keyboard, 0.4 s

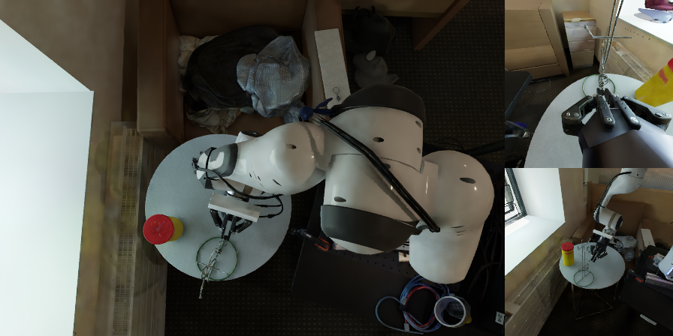R -80 983 -56, -24 57 -78, -96 0 29, 15. Camera 1011, 0 99 15, 100 0 0

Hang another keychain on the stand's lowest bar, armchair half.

> x15
